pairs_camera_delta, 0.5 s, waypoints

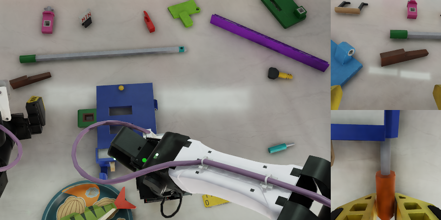R -8 162 845, -5 34 94, 99 -11 9, 15. L -332 -14 877, -12 -60 79, 99 -11 7, 93. Camera 859, 4 -41 -91

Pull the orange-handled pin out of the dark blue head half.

R: position x=+18 y=-17 z=-26 rotation rx=-0.2 ry=-0.7 rz=+0.5 grip=+15 | L: position x=+16 y=-6 z=-16 rotation rx=-9.0 ry=-2.6 rz=+13.0 grip=-63
